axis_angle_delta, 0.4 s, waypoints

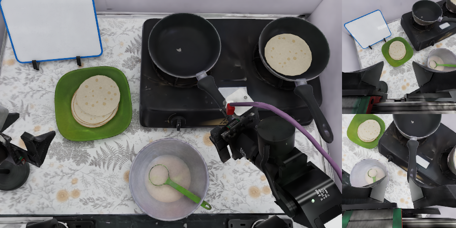R 270 -151 252, 65 43 -63, 57 -82 2, 61. L 270 283 296, 82 -38 -43, -42 -91 0, 92. Camera 145 -3 852, 26 -3 -96, -1 -100 3

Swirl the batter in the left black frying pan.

right position: 7.2 -1.7 1.9; rotation: 0.52 -0.70 -0.49 12.9; gripper: 6.2
left position: 0.0 0.0 0.0; gripper: 9.2
